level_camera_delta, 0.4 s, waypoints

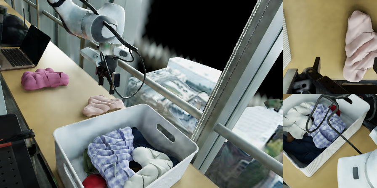R -70 403 702, 4 100 -3, -65 5 76, 88. Camera 554, 11 48 87, 97 -22 0

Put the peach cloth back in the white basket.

R484527535503502505499
